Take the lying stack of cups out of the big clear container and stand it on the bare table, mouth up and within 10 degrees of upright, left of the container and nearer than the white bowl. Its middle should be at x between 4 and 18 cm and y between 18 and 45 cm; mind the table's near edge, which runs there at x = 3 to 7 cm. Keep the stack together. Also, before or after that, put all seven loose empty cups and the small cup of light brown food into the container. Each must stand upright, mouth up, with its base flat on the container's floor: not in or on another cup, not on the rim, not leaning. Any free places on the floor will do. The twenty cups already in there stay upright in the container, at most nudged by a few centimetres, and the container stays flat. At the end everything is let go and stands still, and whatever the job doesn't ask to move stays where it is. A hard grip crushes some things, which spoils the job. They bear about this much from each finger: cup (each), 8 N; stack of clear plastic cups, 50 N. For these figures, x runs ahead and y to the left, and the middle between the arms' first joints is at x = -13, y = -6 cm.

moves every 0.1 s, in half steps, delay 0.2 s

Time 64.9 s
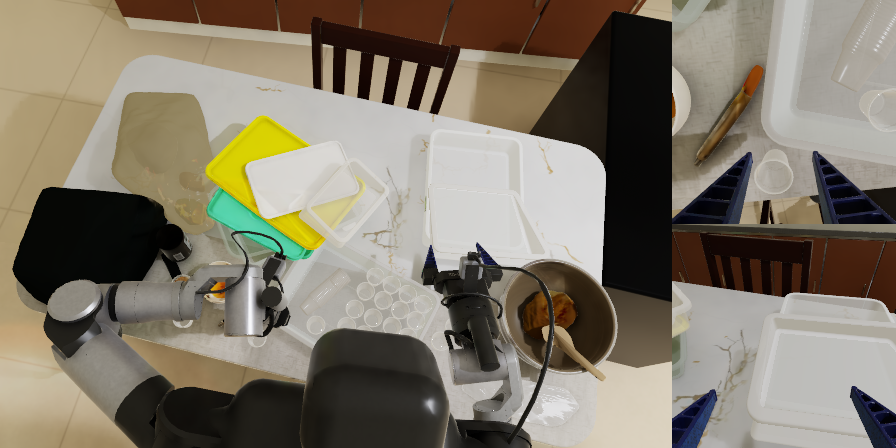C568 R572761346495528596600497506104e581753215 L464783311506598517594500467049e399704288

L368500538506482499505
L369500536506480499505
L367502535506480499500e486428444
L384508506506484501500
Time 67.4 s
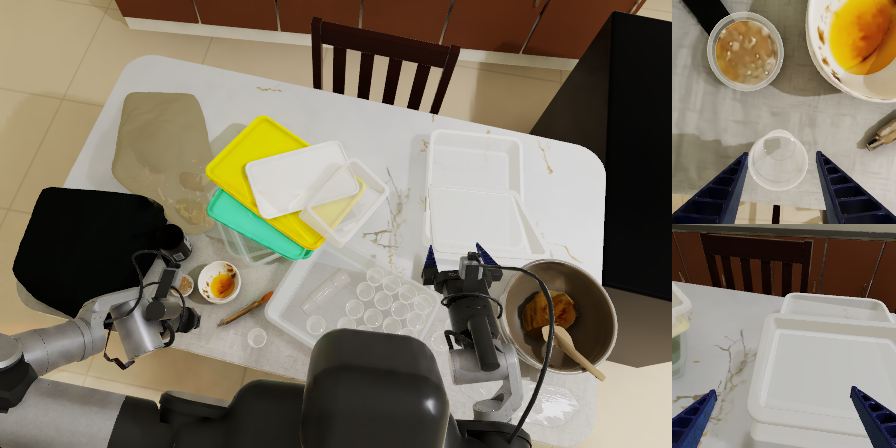C568 R572761346495528596600497506104e581753215 L415797311503596527599500489054e384678262

L498500502500498500495
L498500502500498500495
L498500502502500500495
L498500502502500500495
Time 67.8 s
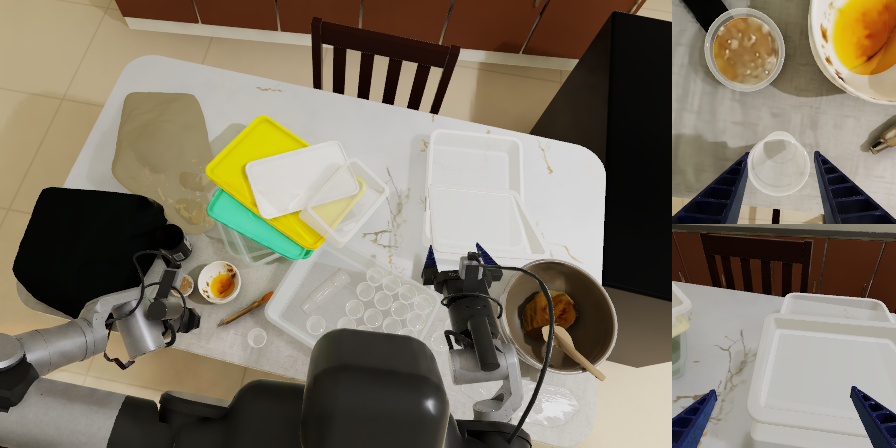C568 R572761346495528596600497506104e581753215 L415798311503596527599500490051e384679262

L498500500500500500495
L500500500500500500495
L500500502500500500495
L500500500500500500495
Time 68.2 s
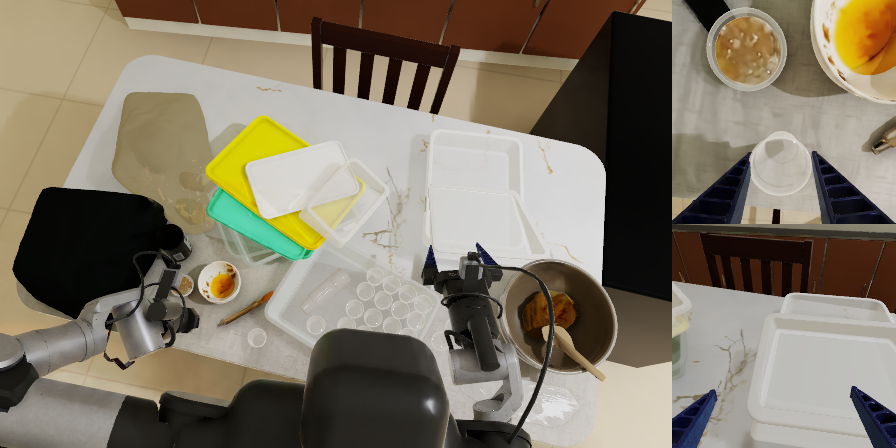C568 R572761346495528596600497506104e581753215 L414799311503596527599500490047e384679262

L500500502500500500495
L500500502500500500495
L500500500500500500495
L500500500500500500495
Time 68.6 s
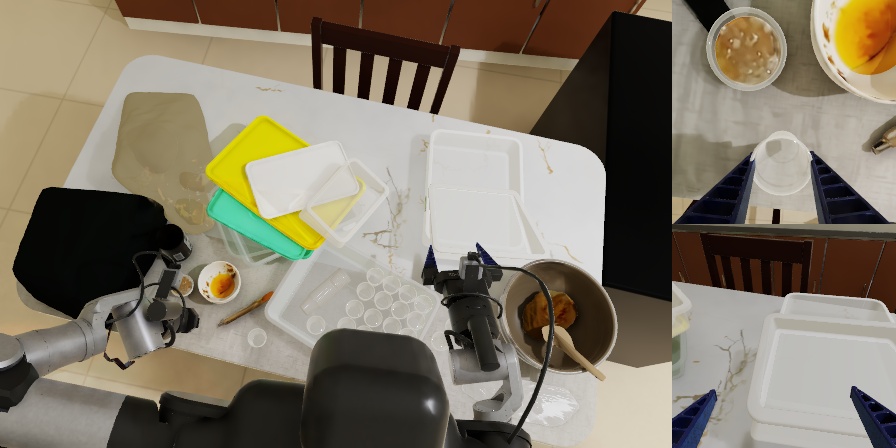C568 R572761346495528596600497506104e581753215 L414799311503596527599500490042e384679262

hold
L500488500500500500495
L500474500500500500508
L507442504
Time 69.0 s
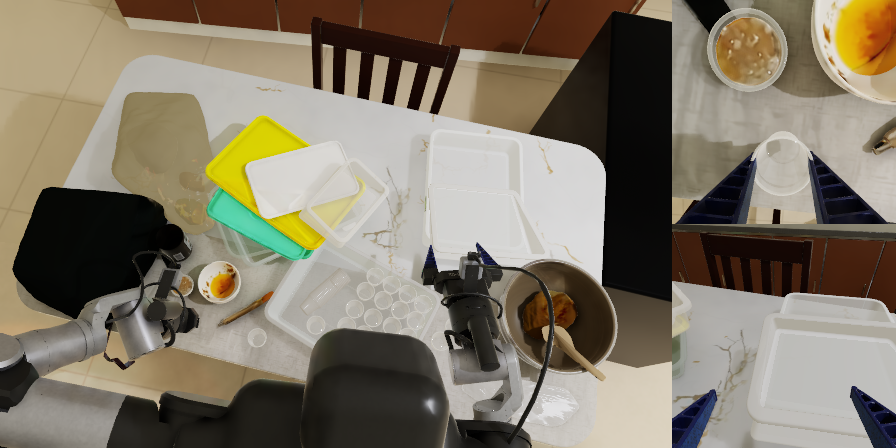C568 R572761346495528596600497506104e581753215 L414798311503596527600500490041e384678262

L513418505
L550414522502492500500
L585422532502484500500
L612450542503480497500
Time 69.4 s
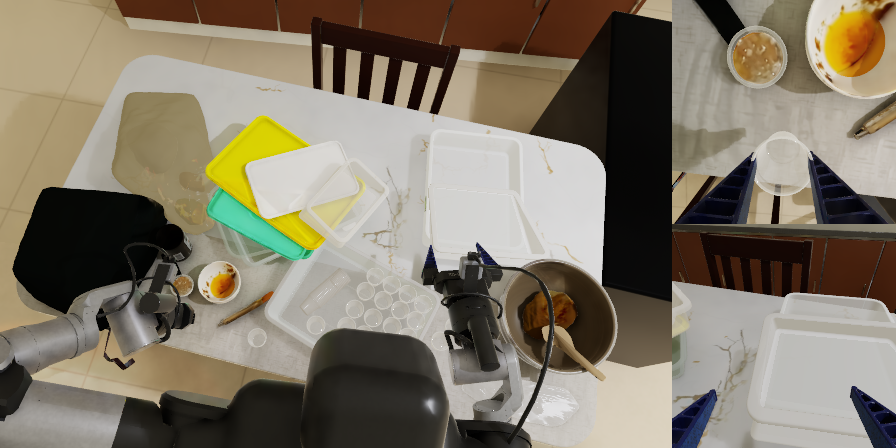C568 R572761346495528596600497506104e581753215 L415786311501597526600501493041e386671262

L615478545502474498500
L625492545502470498500
L628492550503470497500
L628494550502468498500
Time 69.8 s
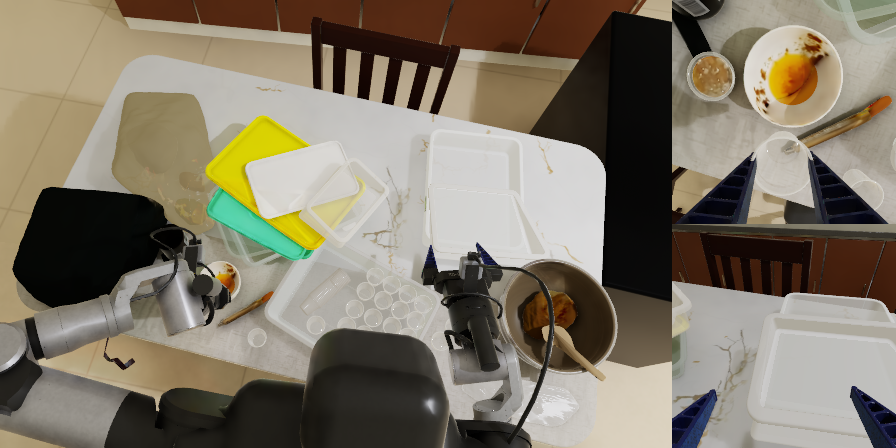C568 R572761346495528596600497506104e581753215 L436778318496597526599501513041e388687272

L626498549502466500500e622590612
L625500547500468500500
L622500548500468500500
L618510547502470500500
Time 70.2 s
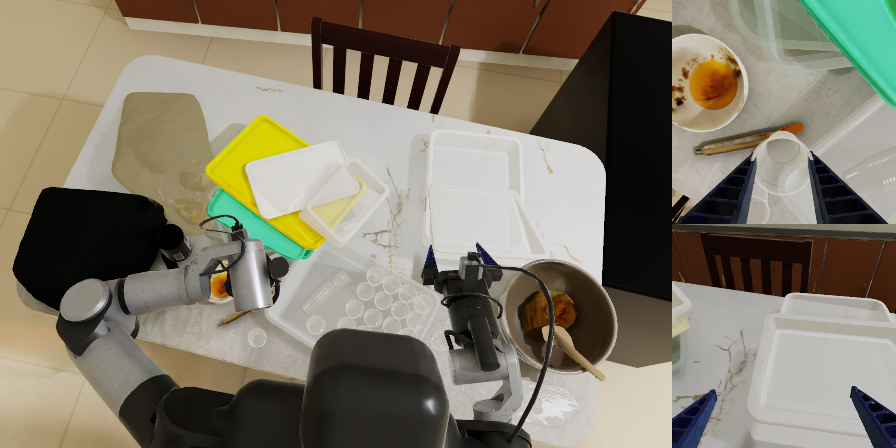C568 R572761346495528596600497506104e581753215 L463778328490596525593500537041e408712295

L615520545502474500500e626498549
L576552527500484500500e582496527
L537576519
L507578506
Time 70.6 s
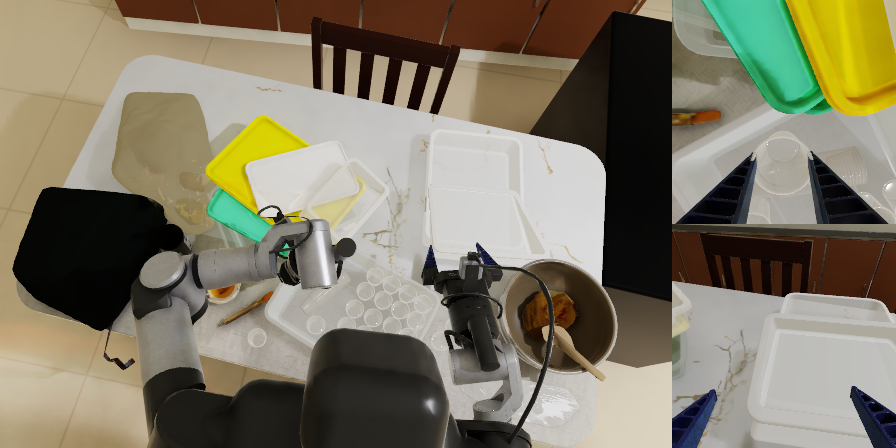C568 R572761346495528596600497506104e581753215 L487782336486596523584499555041e433717307

L500566498
L496544499e504502499
L498530498e503492505
L497512503500500502514
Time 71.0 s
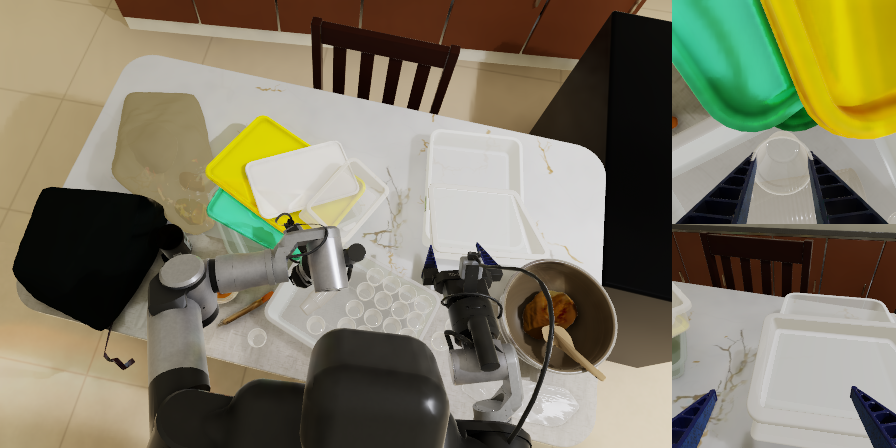C568 R572761346495528596600497506104e581753215 L490795338485596523583499556041e438720306

L498506500500500502509
L500502500500500500505
L502500500
hold
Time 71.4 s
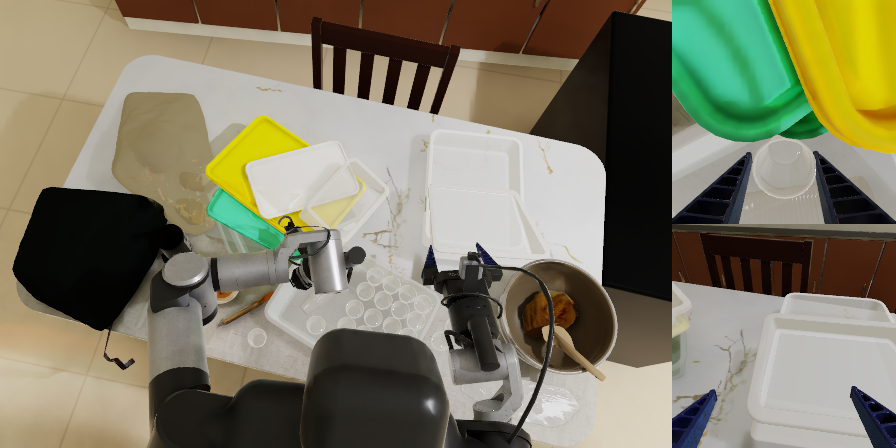C568 R572761346495528596600497506104e581753215 L490798338484596523583500556049e438719307

hold
L500486500
L500472500
L502450498500504500500
L502438492500508500500
L505450489500536498500e475454513
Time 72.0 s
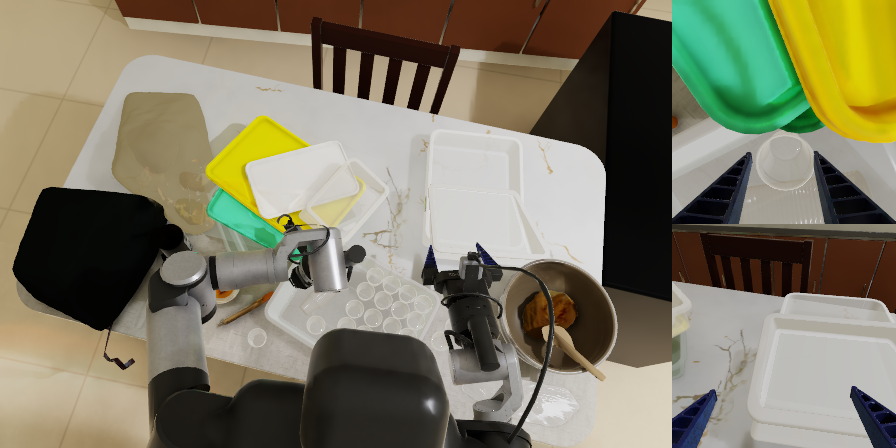C568 R572761346495528596600497506104e581753215 L490794337484596522583501556049e437718307

L506468483498562498500e461454508
L501480480500570500508
L503484476500570500508
L504488474498570500509
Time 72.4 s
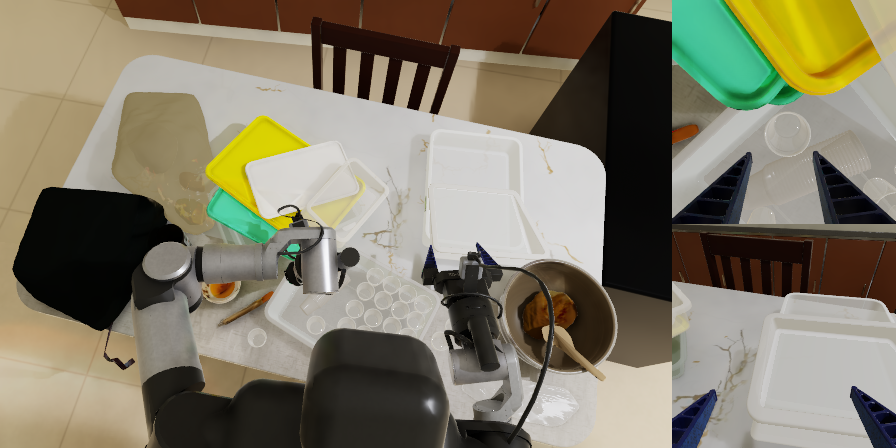C568 R572761346495528596600497506104e581753215 L490786335493596525596500527050e432710309

L504490472498570500506
L502494472498570500507
L504496472498570502505
L502496472498568502500e474500488
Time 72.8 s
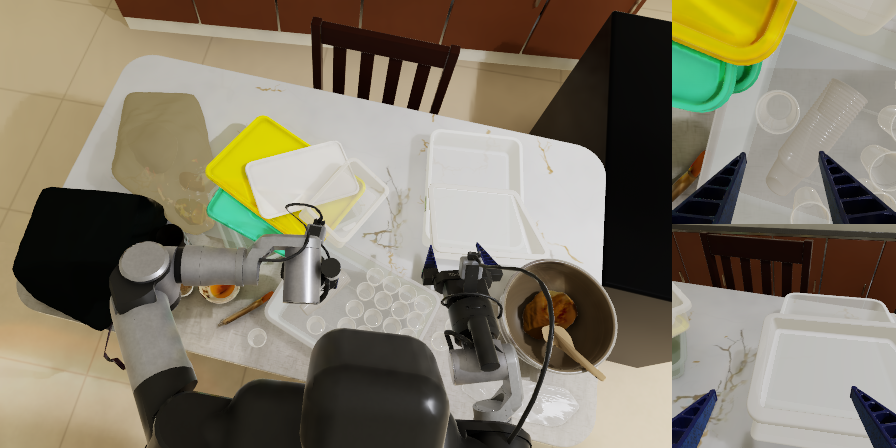C568 R572761346495528596600497506104e581753215 L491783330507597525597500474059e424706307

L503496470498568500500e474504486
L503500470498544500500
L501500476500522500500
L502500484500512500500
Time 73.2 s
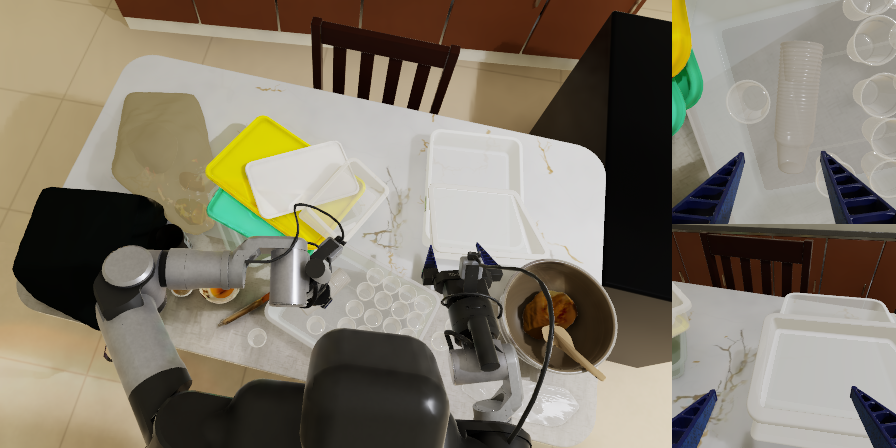C568 R572761346495528596600497506104e581753215 L492782324516597518573500431061e419705305

L499502494
hold
hold
L500514498498500500495
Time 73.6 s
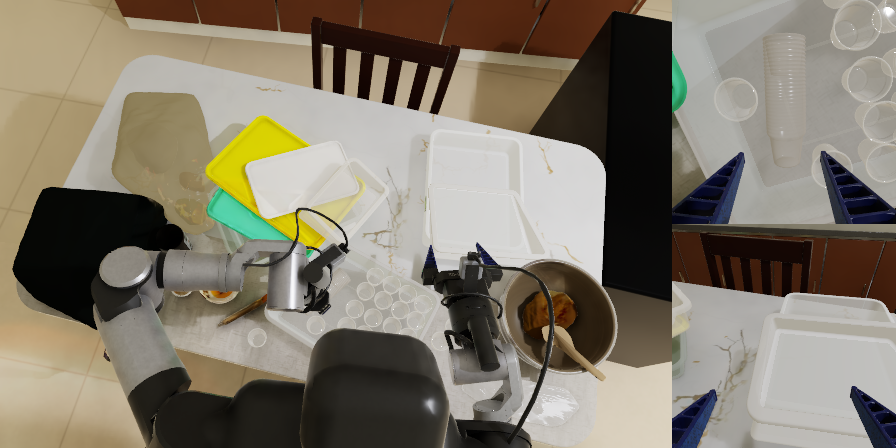C568 R572761346495528596600497506104e581753215 L493782322518597517567500426061e418705305

L502526498500500500495
L506552501
L510570500
L504570499
L502562500
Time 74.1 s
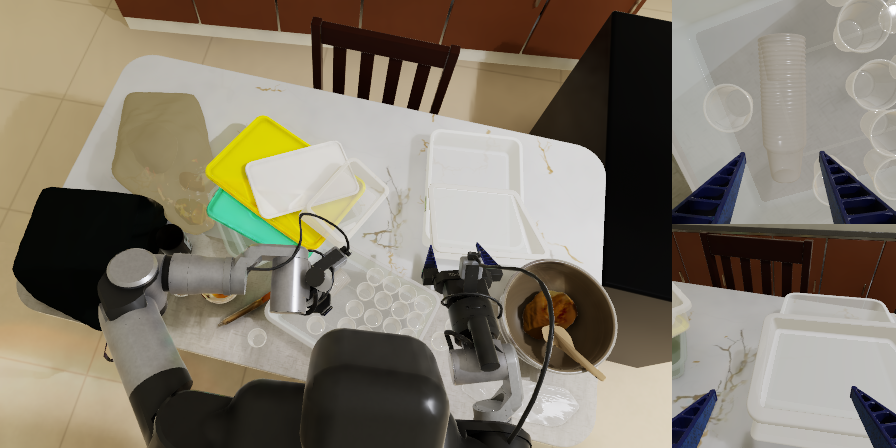C568 R572761346495528596600497506104e581753215 L494789323518597517567500426059e420708305

L500542502
L500526500
L500512502498498500476e503516495
L500506500498498500476e501514494
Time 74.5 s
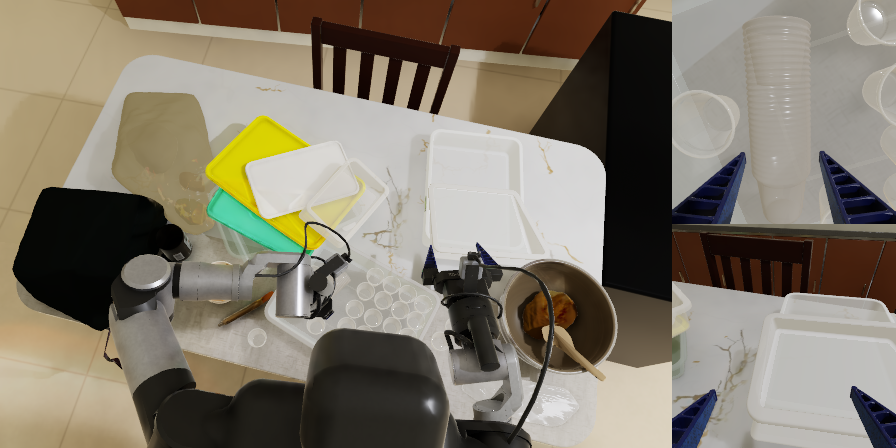C568 R572761346495528596600497506104e581753215 L495800323518597517567500426059e422714304

L500502502500498500487
L500500500500500500494
L500500500500500500494
L500500500500500500494
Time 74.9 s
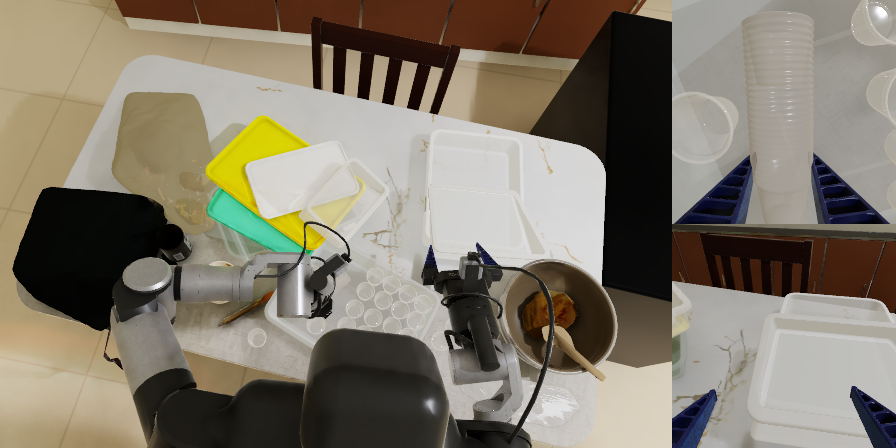C568 R572761346495528596600497506104e581753215 L495801323518597516568500426042e422716303

L502486500
L502472502
L506438508
L508412510
L476404507510508490490
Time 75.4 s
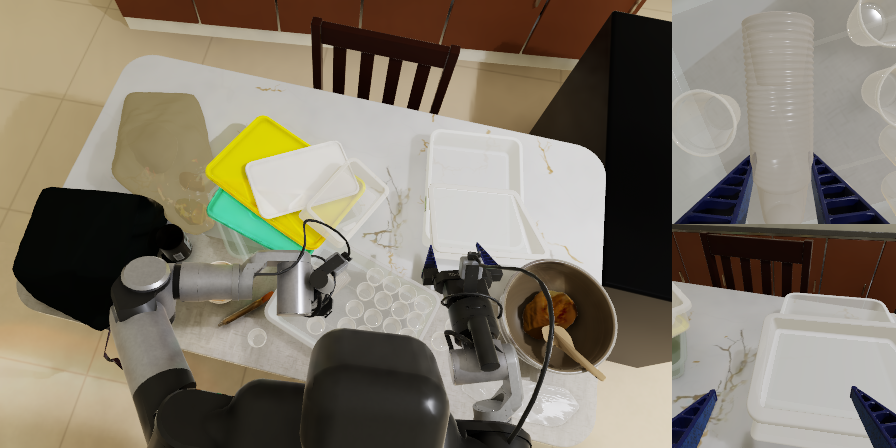C568 R572761346495528596600497506104e581753215 L495797323517597515568499427042e420714303

L439408498516516483490
L415450485520520476490e359450400
L416482481524522466490e359448363
L416504473520516468490
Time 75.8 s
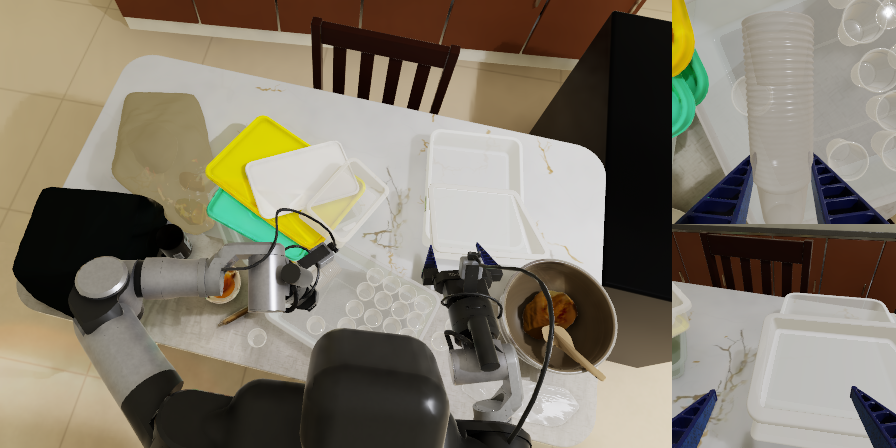C568 R572761346495528596600497506104e581753215 L487779324527594522562500422042e407702297

L427506479519510470490
L433510479517504471490
L431512478516500473490
L442512483511498480490
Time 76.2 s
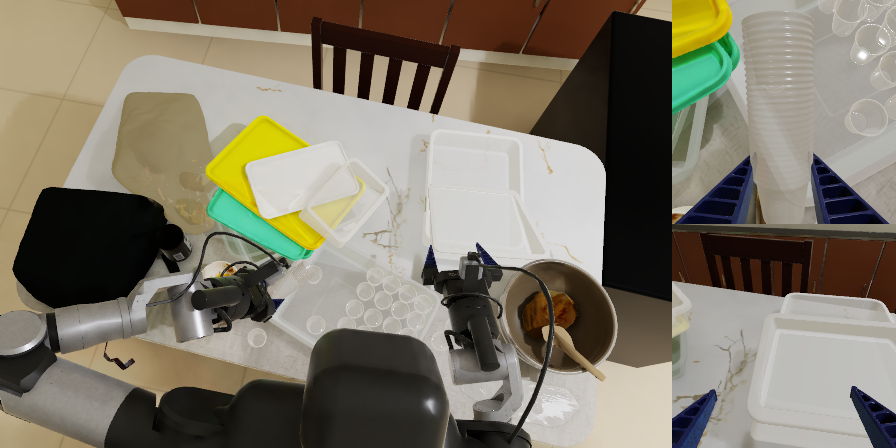C568 R572761346495528596600497506104e581753215 L472778321552579533553500415041e386689272

L456512486507498485490
L466506494509496488490
L464506494507494487490
L448506492513490478490
